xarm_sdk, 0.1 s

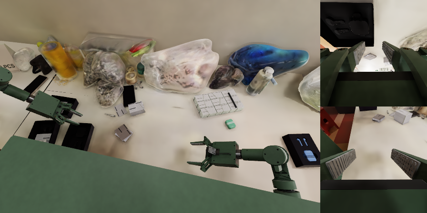R 337 -86 86, 4 77 -64, 100 -5 0, 85. L 391 523 96, 8 -57 -82, 99 15 0, 45. Base. Head 12 58. Camera 116 12 828, 52 11 -85, 20 -98 0
right.set_servo_cartesian([336.8, -86.3, 85.7, -179.8, -50.1, 86.9])
right.set_gripper_position(843)
left.set_servo_cartesian([391.0, 523.2, 95.6, -179.7, 34.9, 98.6])
left.set_gripper_position(453)
base.move(0.0, 0.0, 0.0)
head.move(12.1, 58.1)

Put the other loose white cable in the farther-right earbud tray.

right.set_servo_cartesian([337.1, -86.3, 85.8, -179.8, -50.0, 86.9])
left.set_servo_cartesian([394.4, 512.9, 91.0, -178.0, 33.6, 98.8])
left.set_gripper_position(459)
head.move(12.0, 58.0)
